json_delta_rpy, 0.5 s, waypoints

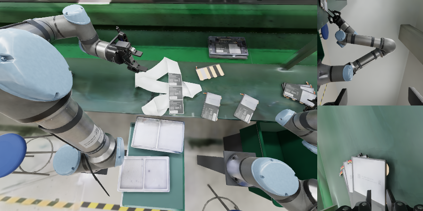R 367 -782 41, 63 -31 -71, -64 31 -70, 25. L 382 109 323, -37 -92 11, 4 10 99, 87. Camera 51 15 753, 33 6 -94, 7 -100 -4

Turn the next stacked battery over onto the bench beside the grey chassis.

{"right": {"position": {"x": -5.8, "y": 3.0, "z": -3.8}, "rotation": {"roll": -5.2, "pitch": -10.6, "yaw": 0.5}}, "left": {"position": {"x": 0.0, "y": 0.0, "z": -0.1}, "rotation": {"roll": 0.0, "pitch": -0.1, "yaw": 0.0}}}
